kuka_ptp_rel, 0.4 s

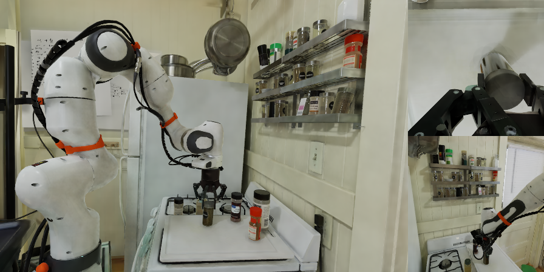R joints -39 -5 53 -143 7 139 117, 453 103 143, 0 0 -100, 94 -34 0, 44. Camera 71 -607 484, 43 90 -7, 90 -43 6

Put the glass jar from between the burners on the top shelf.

PTP_REL {A1 -0.01, A2 -0.01, A3 0.01, A4 0.03, A5 0.02, A6 -0.05, A7 -0.01}
GRIP(4.0)
